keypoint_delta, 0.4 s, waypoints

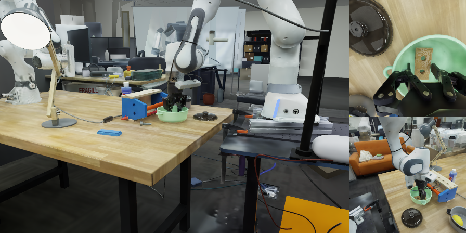R 2 309 1233, 0 100 2, -74 2 -67, 56. Camera 328, 0 25 97, 100 0 0

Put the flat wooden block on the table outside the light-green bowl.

R499504497502502500495500494
